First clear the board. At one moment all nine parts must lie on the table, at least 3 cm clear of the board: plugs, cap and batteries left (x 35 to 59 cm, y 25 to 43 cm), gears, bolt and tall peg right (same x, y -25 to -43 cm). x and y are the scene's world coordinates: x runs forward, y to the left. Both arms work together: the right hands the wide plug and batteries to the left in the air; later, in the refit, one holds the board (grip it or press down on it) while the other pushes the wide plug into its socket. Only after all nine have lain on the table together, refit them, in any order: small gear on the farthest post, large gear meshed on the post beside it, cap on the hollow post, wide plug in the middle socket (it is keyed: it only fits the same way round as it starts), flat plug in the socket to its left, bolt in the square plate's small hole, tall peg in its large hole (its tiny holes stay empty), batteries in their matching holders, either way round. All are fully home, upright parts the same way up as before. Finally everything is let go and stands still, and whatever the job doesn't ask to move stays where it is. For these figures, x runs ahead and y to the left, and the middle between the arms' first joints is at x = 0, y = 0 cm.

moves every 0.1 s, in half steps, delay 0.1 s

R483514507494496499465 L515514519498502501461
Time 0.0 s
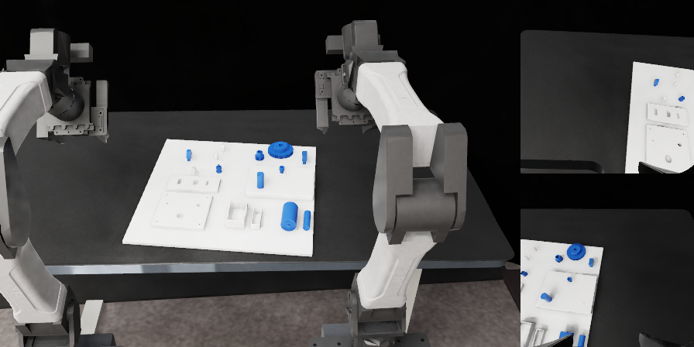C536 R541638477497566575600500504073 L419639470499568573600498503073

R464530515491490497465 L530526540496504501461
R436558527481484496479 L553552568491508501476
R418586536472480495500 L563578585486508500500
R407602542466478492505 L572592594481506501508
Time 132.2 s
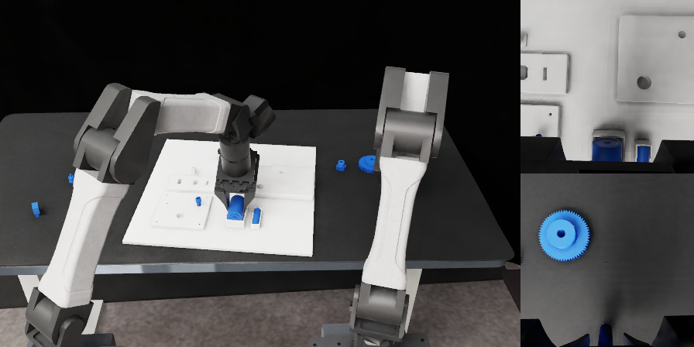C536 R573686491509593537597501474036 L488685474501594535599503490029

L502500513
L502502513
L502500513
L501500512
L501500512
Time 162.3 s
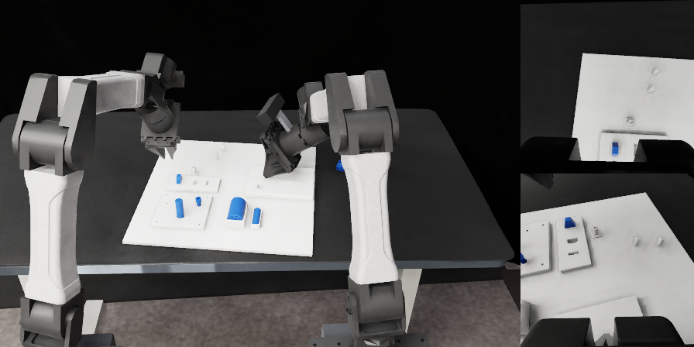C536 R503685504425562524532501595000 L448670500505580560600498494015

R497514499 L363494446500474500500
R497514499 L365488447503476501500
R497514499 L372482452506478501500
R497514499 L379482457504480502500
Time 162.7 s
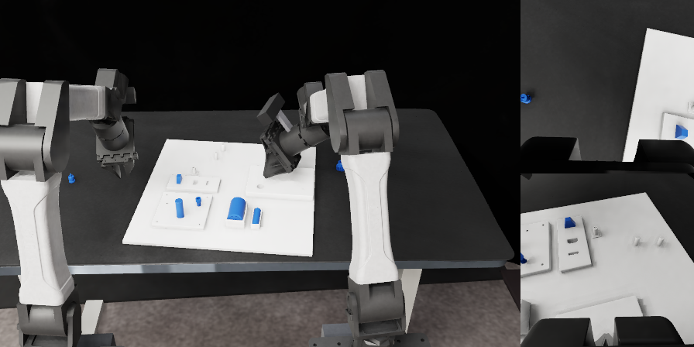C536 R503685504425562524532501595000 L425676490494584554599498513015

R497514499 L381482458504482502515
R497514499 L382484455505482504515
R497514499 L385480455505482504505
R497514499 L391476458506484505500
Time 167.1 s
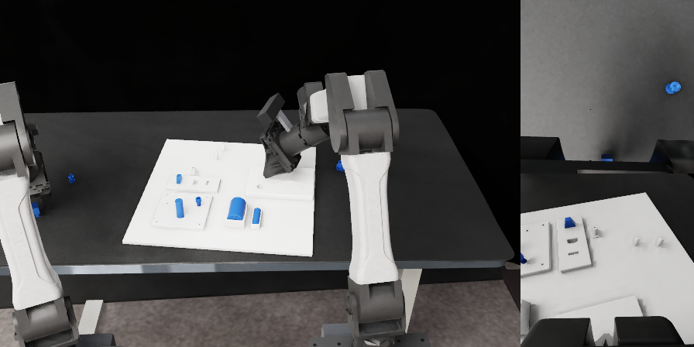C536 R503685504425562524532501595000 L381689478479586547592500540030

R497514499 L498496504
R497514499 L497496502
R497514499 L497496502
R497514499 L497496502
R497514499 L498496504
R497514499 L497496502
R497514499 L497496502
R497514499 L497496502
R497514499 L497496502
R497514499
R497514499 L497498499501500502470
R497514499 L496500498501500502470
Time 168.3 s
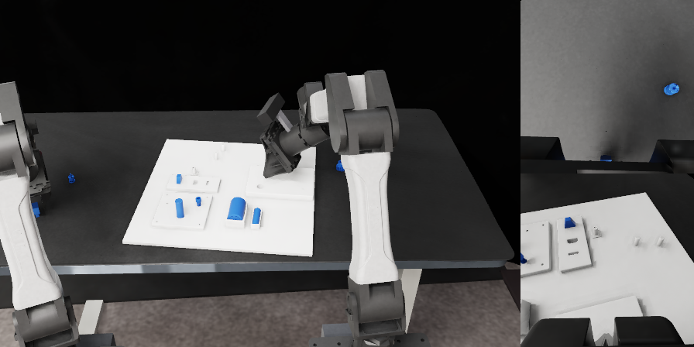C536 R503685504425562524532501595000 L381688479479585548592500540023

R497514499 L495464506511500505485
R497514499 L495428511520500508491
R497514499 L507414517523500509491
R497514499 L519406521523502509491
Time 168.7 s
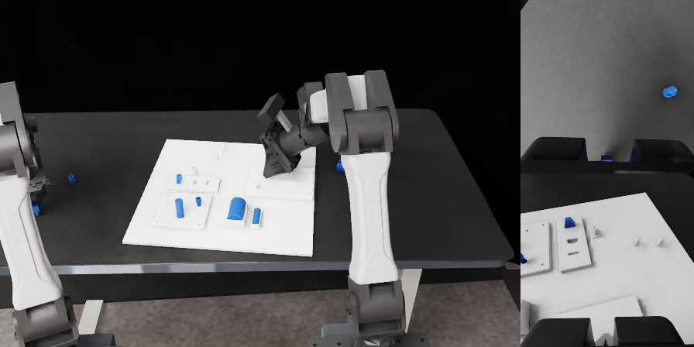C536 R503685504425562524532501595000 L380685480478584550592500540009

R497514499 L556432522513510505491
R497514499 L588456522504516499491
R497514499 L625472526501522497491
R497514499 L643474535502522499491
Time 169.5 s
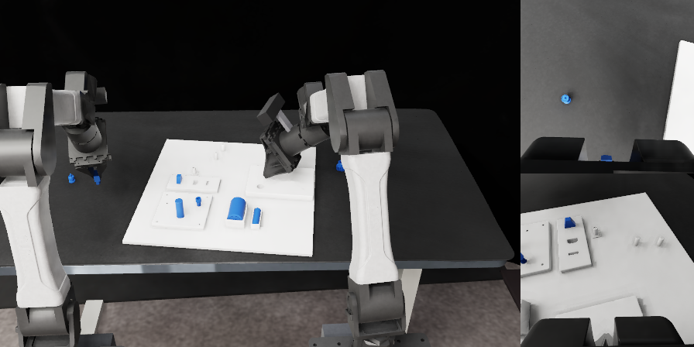C536 R503685504425562524532501595000 L417674491490580559599500516009

R497514499 L648508532493520497491
R497514499 L649506534496520498491
R497514499 L642502534496518498491
R497514499 L636500533496518498491
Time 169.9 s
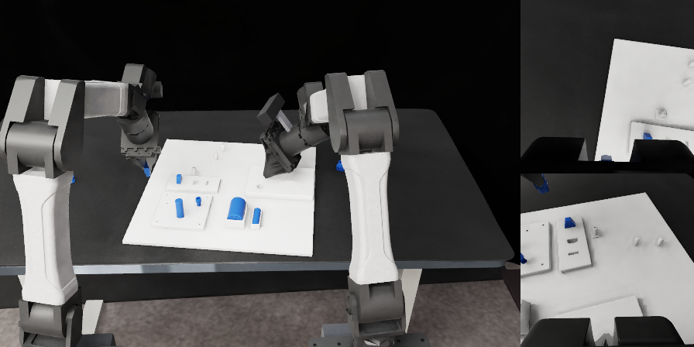C536 R503685504425562524532501595000 L443675498500581558600500501009

R497514499 L610508526490516490491
R497514499 L591516520484514480491
R497514499 L556528508478510474491
R497514499 L536534502475506471491
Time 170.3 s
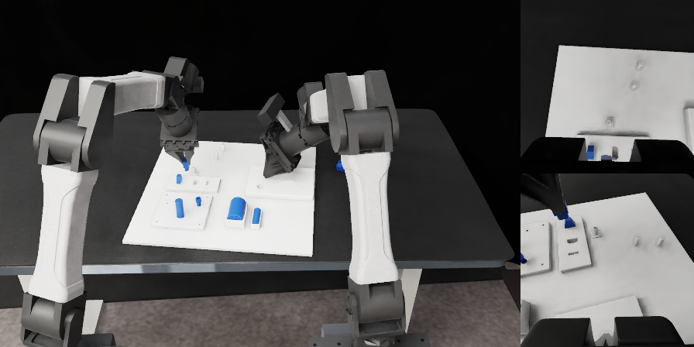C536 R503685504425562524532501595000 L461675503509584554600496491009

R497514499 L520536494478504479491
R497514499 L508534494483502485491
R497514499 L503528493487500492491
R497514499 L503524493491500494491
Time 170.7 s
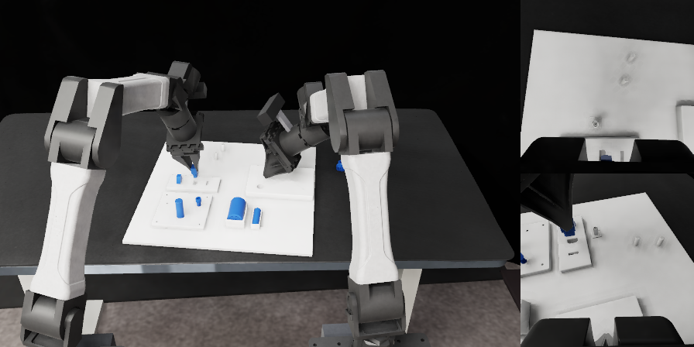C536 R503685504425562524532501595000 L465680503516587546599487490009

R497514499 L499516496492500496491
R497514499 L497512495495500496491
R497514499 L498510497495500496491
R497514499 L497508495495500496491
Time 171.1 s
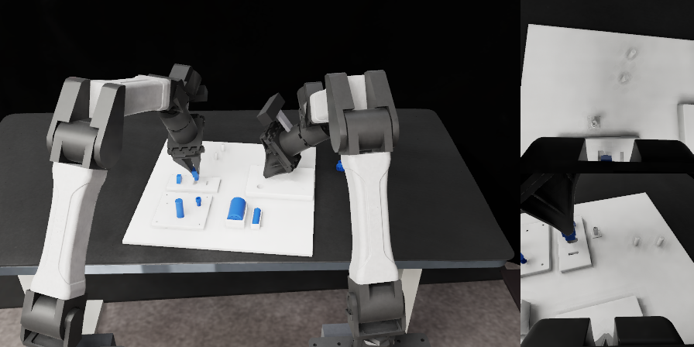C536 R503685504425562524532501595000 L465682502517588544599487490009

R497514499 L497508495495500496491
R497514499 L497508495495500496491
R497514499 L497508495
R497514499 L495508496
R497514499 L498506497
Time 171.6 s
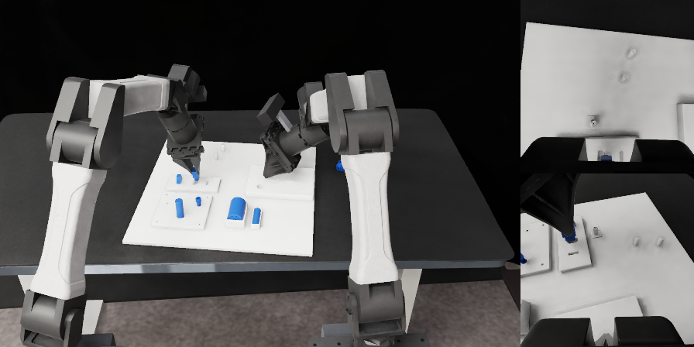C536 R503685504425562524532501595000 L465682502518588543598485490009

R497514499 L499504496
R497514499 L501502497
R497514499
R497514499
R497514499 L497504499
R497514499 L496508501498498501491
R497514499 L496510501
R497514499 L496512501
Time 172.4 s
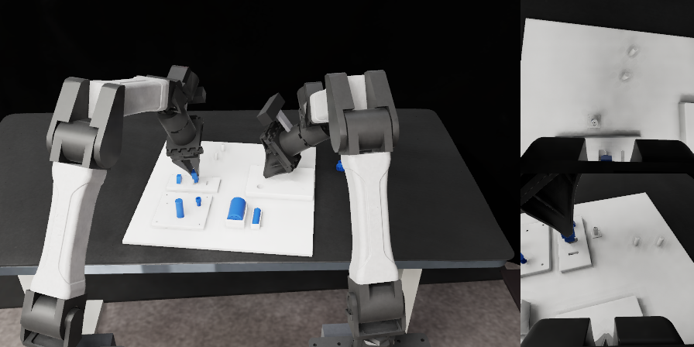C536 R503685504425562524532501595000 L465683502518589542598485490009

R497514499 L496512501
R497514499 L496510501498498501491
R497514499 L496510501
R497514499 L496508501
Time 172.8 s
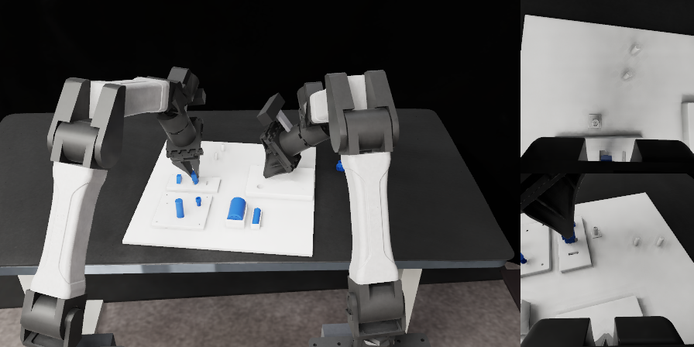C536 R503685504425562524532501595000 L464684502518589542598485491009

R497514499 L496506501
R497514499 L496504501
R497514499 L497504499
R497514499 L497504499
R497514499 L497504499
R497514499 L497504499
R497514499 L497504499
R497514499 L497504499
R497514499
R497514499
R497514499 L499504498
R497514499 L501504497
R497514499 L501504497
R497514499 L501504497
R497514499
R497514499
R497514499
R497514499
R497514499 L500502500
R497514499 L498504501
R497514499 L497504502
R497514499 L496504505
R497514499 L495504506
R497514499 L493504507
R497514499 L494504509
R497514499 L494504509
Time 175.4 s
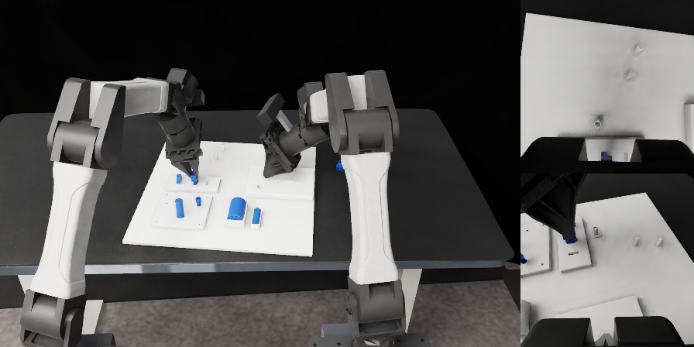C536 R503685504425561524532501595000 L464685502518589542598484491009

R497514499 L493504512
R497514499 L492504513
R497514499 L492504513
R497514499 L492504513
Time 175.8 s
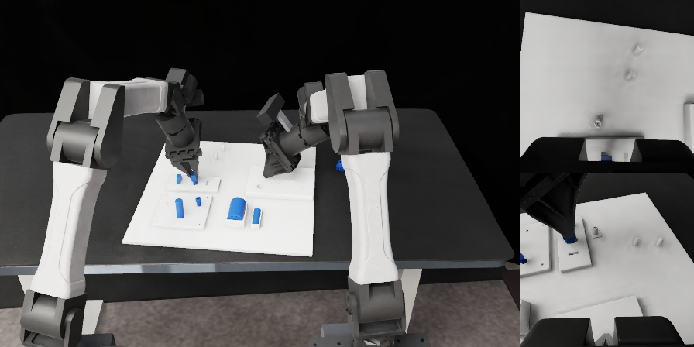C536 R503685504425561524532501595000 L464685502519589541598483491009

R497514499 L493504512
R497514499 L493504512
R497514499 L497502509503502508491
R497514499 L501502509505502511491
R497514499 L502502506507502514491
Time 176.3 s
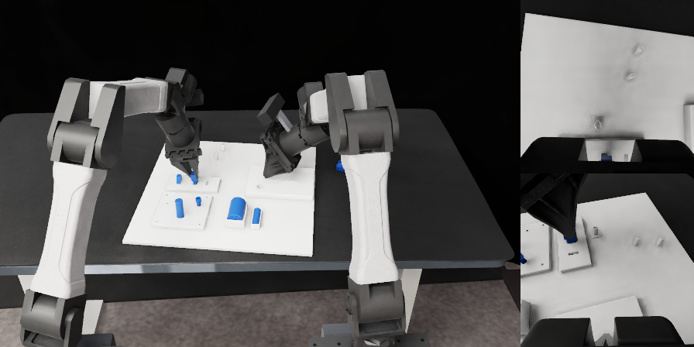C536 R503685504425561524532501595000 L464685502519589541598483491009

R497514499 L499502506510502518491
R497514499 L499500503511502517491
R497514499 L498494501512502518491
R497514499 L498490501514500517491
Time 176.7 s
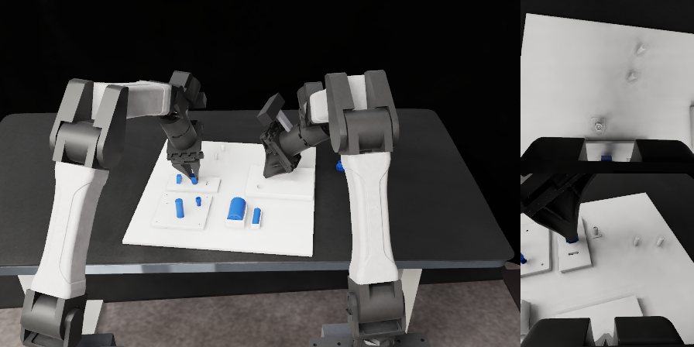C536 R503685504425561524532501595000 L464686503515589543599487491009

R497514499 L498490501514500517491
R497514499 L498492501513502515491
R497514499 L497492499510502515491
R497514499 L499494498509502513491
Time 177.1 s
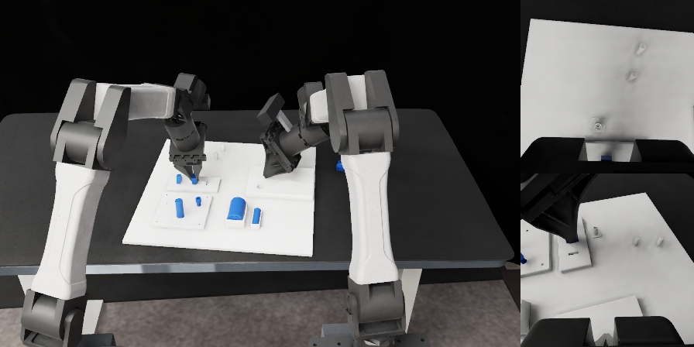C536 R503685504425561524532501595000 L464687503510588546599493491009

R497514499 L499496498509502513491
R497514499 L499498498508502512491
R497514499 L501500497508502512491
R497514499 L501500497507502510491
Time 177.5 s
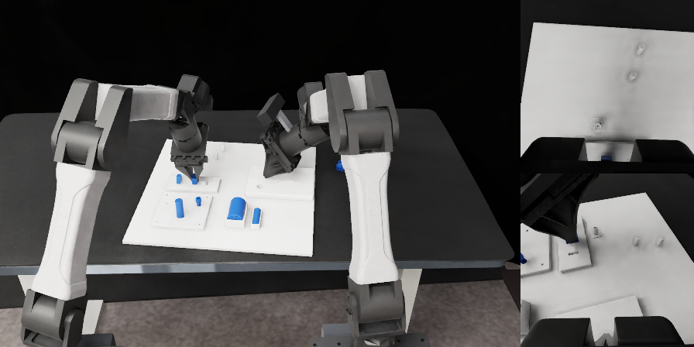C536 R503685504425561524532501595000 L464687503507587548600497491009

R497514499 L499500498504502509491
R497514499 L499500498503502508491
R497514499 L499500498503502505491
R497514499 L499500498503502505491
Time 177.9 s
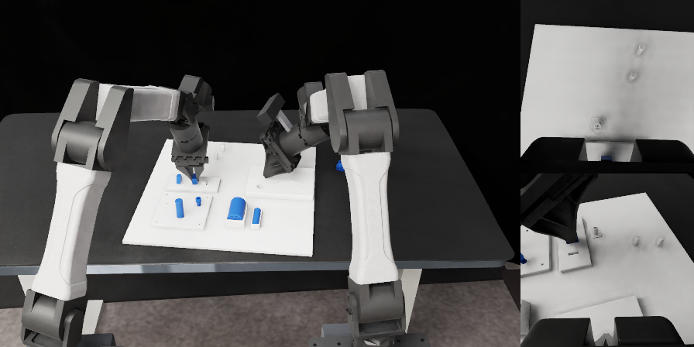C536 R503685504425561524532501595000 L464687503506587549600498491009

R497514499 L501500497502502506491
R497514499 L501500497502502506491
R497514499 L499500498503502505491
R497514499 L501500497503502505514
R497514499 L501500497502502506510
R497514499 L501500497502502506509
R497514499 L503494498503504505500
R497514499 L505494497
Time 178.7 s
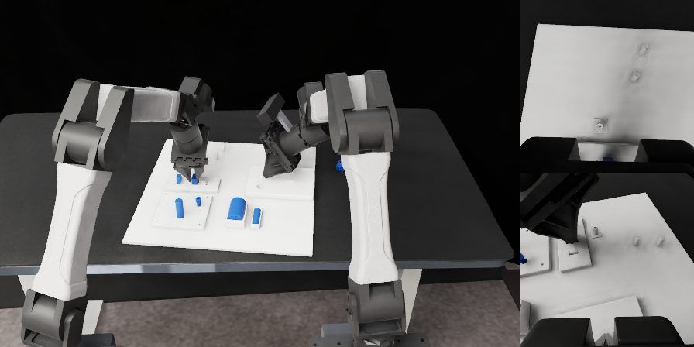C536 R503685504425561524532501595000 L464688503504587550600500492017

R497514499 L505494497
R497514499 L505494497
R497514499 L505494497
R497514499 L507446500511502495500
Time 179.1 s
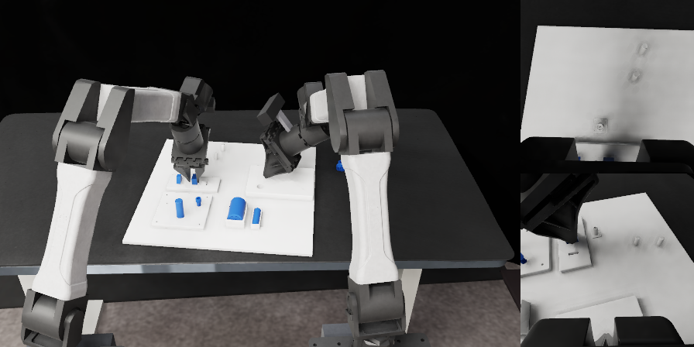C536 R503685504425561524532501595000 L464687503504586550600501491018

R497514499 L508396504522502493500
R497514499 L499378503523502491500
R497514499 L493362507526502489500
R497514499 L457390508520496491500
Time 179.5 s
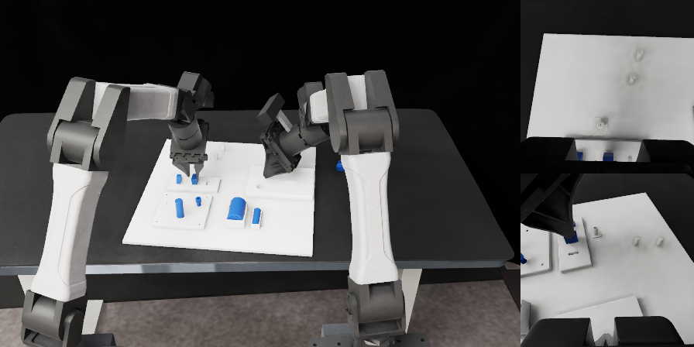C536 R503685504425561524532501595000 L464681503505584554600500491018

R497514499 L423432504510490493500
R497514499 L385470506502484496500
R497514499 L365486508501482497500
R497514499 L359480507502482496500
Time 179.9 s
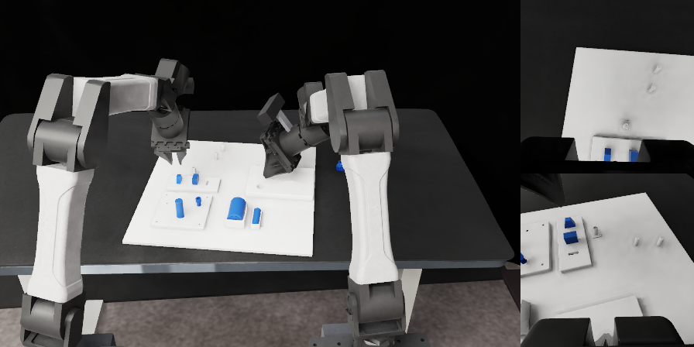C536 R503685504425561524532501595000 L451677503501583556600500497018

R497514499 L362466507505486494500
R497514499 L363458509508486494500
R497514499 L361458510508486494500
R497514499 L369460510508488497512
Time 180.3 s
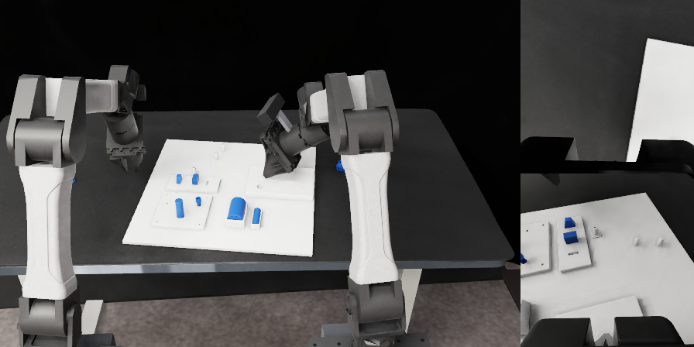C536 R503685504425561524532501595000 L425681503493585552599502511018

R497514499 L373466509508490497512
R497514499 L389468511505492497505
R497514499 L400472513505492497500
R497514499 L420478521507494495500
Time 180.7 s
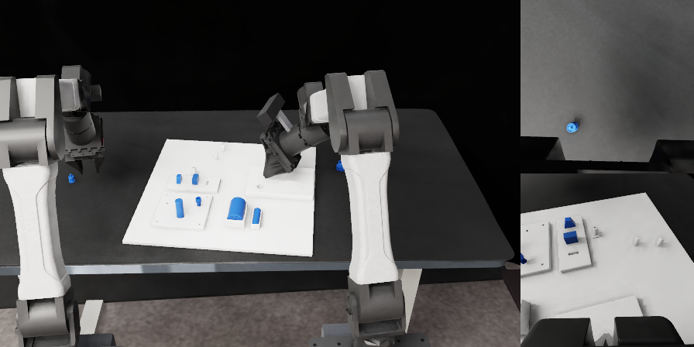C536 R503685504425561524532501595000 L404681502487586549598503520030

R497514499 L435488522507496495500
R497514499 L456492520505500497500
R497514499 L470492520508500497500
R497514499 L484482523509502496500
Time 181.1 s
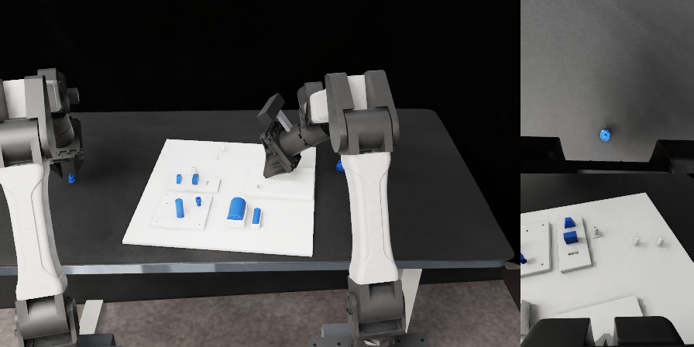C536 R503685504425561524532501595000 L393683501485587547597503524030

R497514499 L490474524509502496500
R497514499 L493474522509502496500
R497514499 L493474522509502496500
R497514499 L493472522509502496500
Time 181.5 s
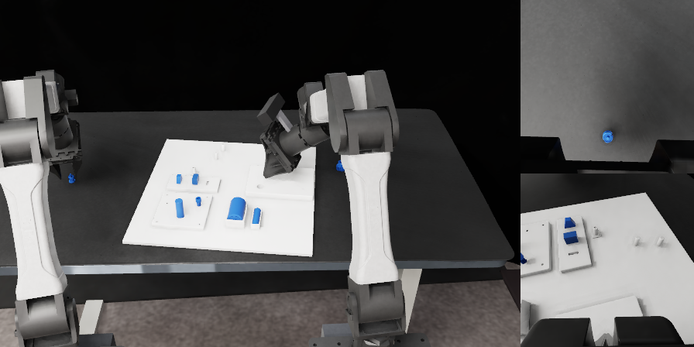C536 R503685504425561524532501595000 L393684502486587547597503524030

R497514499 L493472522509500496500
R497514499 L492476517508500497500
R497514499 L497484509
R497514499 L499494503
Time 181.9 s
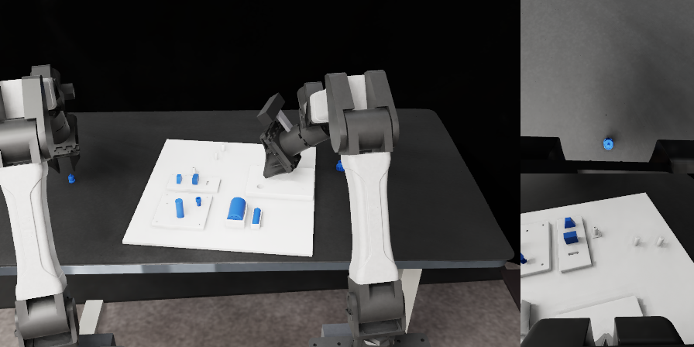C536 R503685504425561524532501595000 L392681504487585551597501524030

R497514499
R497514499
R497514499
R497514499
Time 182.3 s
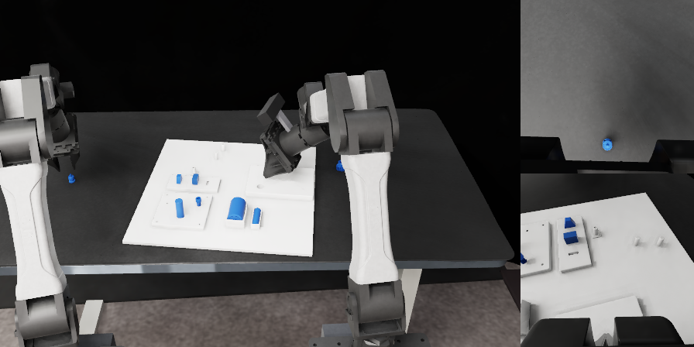C536 R503685504425561524532501595000 L392680504488585551597500523030

R497514499 L501512509
R497514499 L504526519501502502500
R497514499 L503538522
R497514499 L501542523504502502500
R497514499 L504534519501502502500
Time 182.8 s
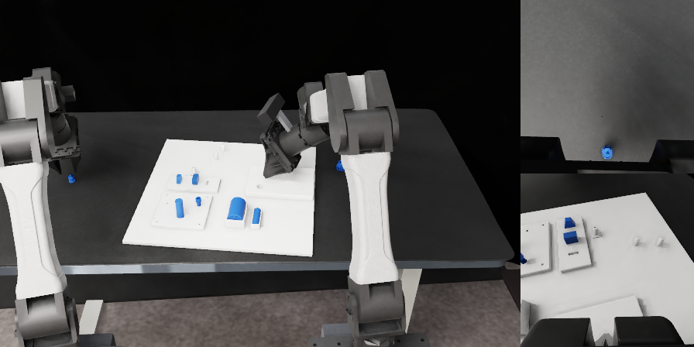C536 R503685504425561524532501595000 L391684507488585551597500523030

R497514499 L506528513
R497514499 L507526507
R497514499 L507522507
R497514499 L506512505
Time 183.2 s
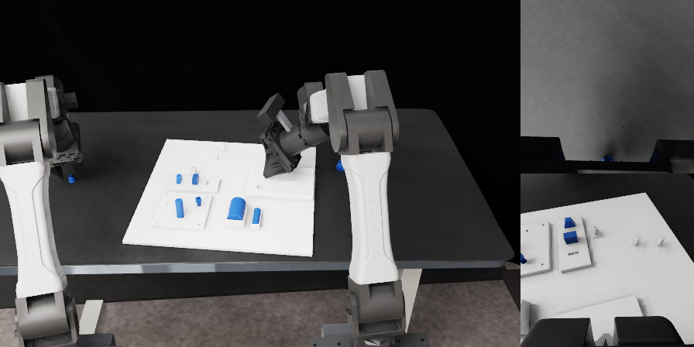C536 R503685504425561524532501595000 L391689508488585551597500523030

R497514499 L507510503
R497514499 L507510500
R497514499 L507510500
R497514499 L507510500
R497514499 L507510500
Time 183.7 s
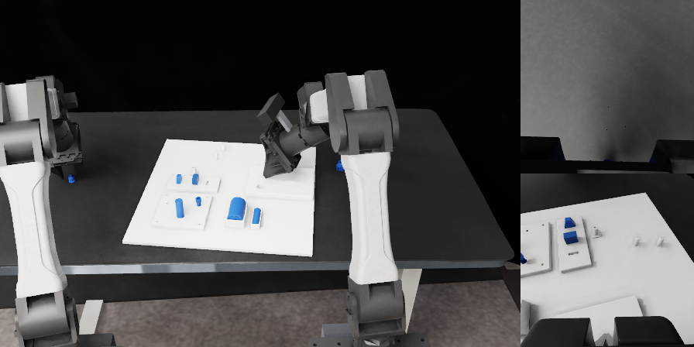C536 R503685504425561524532501595000 L391689509487585552597500523030

R497514499 L505512497
R497514499 L504512495
R497514499 L504510492
R497514499 L504510492
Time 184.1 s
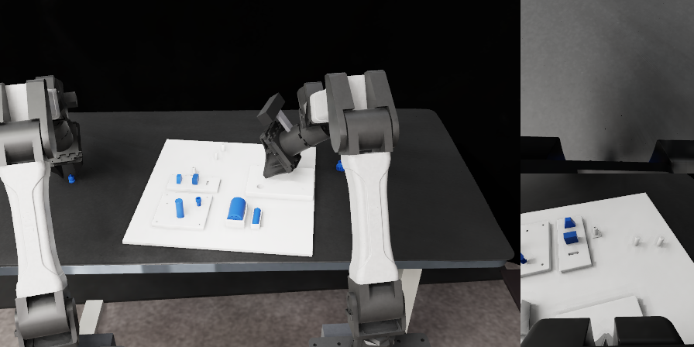C536 R503685504425561524532501595000 L391689510487584553597500523030

R497514499 L504510492
R497514499 L504506495
R497514499 L503504498
R497514499
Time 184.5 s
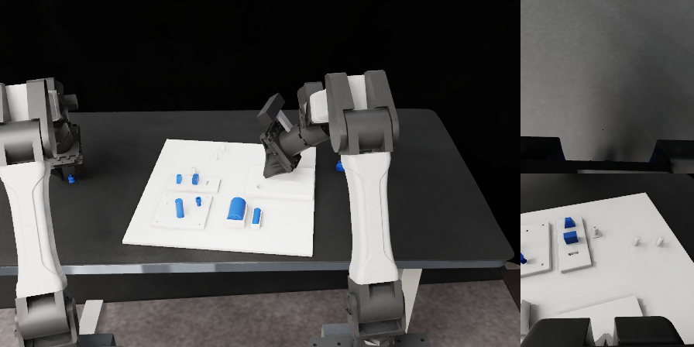C536 R503685504425561524532501595000 L391690509487585552597500523030

R497514499
R497514499
R497514499
R497514499 L503500501499500498470
R497514499 L502500499499500498470
R497514499 L500500500500500500485
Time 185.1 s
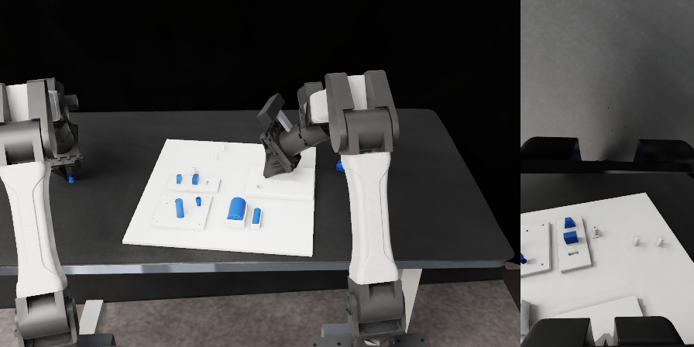C536 R503685504425561524532501595000 L391690509488585552597500523013

R497514499 L500498500500500500490
R497514499 L500498500500500500490
R497514499 L500498500500500500490
R497514499 L499464506507500503490
R497514499 L498428511515500504490
R497514499 L507410514518502505490
R497514499 L517394518521504505490
R497514499 L544398518519510504490
